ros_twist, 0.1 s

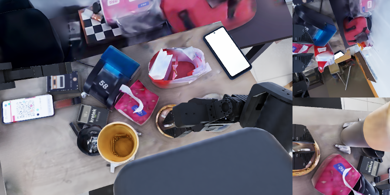R 213 -63 47, 7 52 -85, 99 -14 -1, 17. L 403 156 201, 6 -87 -48, -39 -46 79, 20. Camera 126 32 862, 22 -7 -97, -28 -96 0

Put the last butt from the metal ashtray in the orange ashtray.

right_twist: {linear: {x: -0.054, y: -0.186, z: 0.044}, angular: {x: -0.17, y: 0.01, z: 0.93}}
right_gripper: {position: 0.017}
left_twist: {linear: {x: 0.000, y: 0.000, z: 0.000}, angular: {x: 0.00, y: 0.00, z: 0.00}}
left_gripper: {position: 0.020}
